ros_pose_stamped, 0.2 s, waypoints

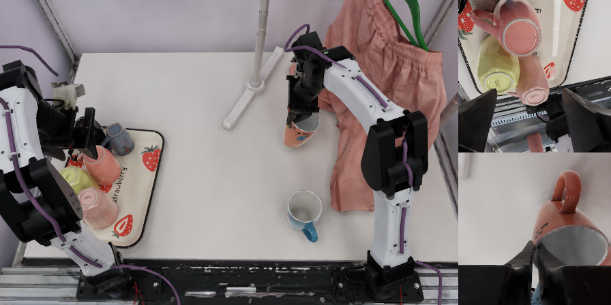R 406 -118 119, 23 23 -95, -2 -97 -24, 6. L 268 401 180, 17 -21 -96, -9 -98 20, 83. Camera -170 17 948, 50 3 -87, 1 -100 -3
right_pose: {position: {x: 0.4063, y: -0.1182, z: 0.1190}, orientation: {x: -0.986, y: 0.023, z: -0.115, w: 0.117}}
right_gripper: {position: 0.0063}
left_pose: {position: {x: 0.2678, y: 0.4008, z: 0.1803}, orientation: {x: 0.990, y: -0.035, z: 0.088, w: 0.103}}
left_gripper: {position: 0.0828}

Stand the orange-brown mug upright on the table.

right_pose: {position: {x: 0.4091, y: -0.1276, z: 0.1235}, orientation: {x: -0.992, y: 0.017, z: -0.112, w: 0.058}}
right_gripper: {position: 0.0000}
left_pose: {position: {x: 0.2482, y: 0.4244, z: 0.1667}, orientation: {x: 0.996, y: -0.057, z: 0.018, w: 0.061}}
